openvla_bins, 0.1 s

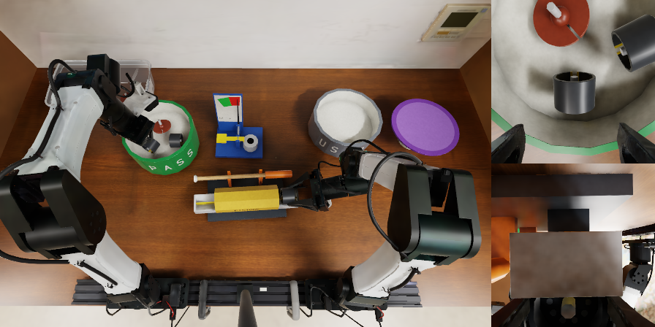R 125 88 722, -91 23 35, 6 91 -41, 45. L -288 -80 717, 3 25 97, 89 43 -14, 62. Camera 785, 0 -39 -92

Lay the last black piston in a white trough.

128 128 128 128 128 128 170 128 128 128 128 128 128 171
